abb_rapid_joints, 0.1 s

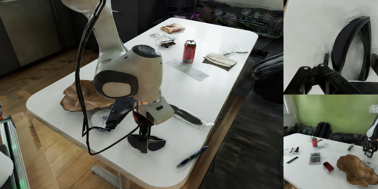R joints -3 27 -7 -142 23 170 12, 438 -111 11, 0 0 -100, 69 72 0, 71. Camera 176 -471 563, 45 65 -61, 83 -56 0
MoveAbsJ [-2.8,27.0,-6.7,-142.1,23.3,170.1,11.9], vmax, fine, tool0;
g_MoveTo 71.0;

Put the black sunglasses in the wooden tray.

MoveAbsJ [-2.8,27.0,-6.6,-142.2,23.3,170.3,11.9], vmax, fine, tool0;
g_MoveTo 31.2;
